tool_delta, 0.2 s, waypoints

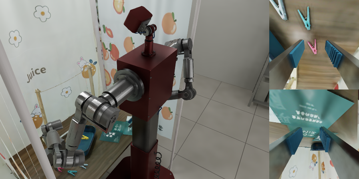R -35 1091 1098, -64 76 -10, 15 0 -99, 37. L -449 1072 729, 6 100 -2, -49 1 -87, 46. Camera 1142, 0 58 82, 100 0 0

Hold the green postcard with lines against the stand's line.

R515502516500500501499 L500500500500500500499
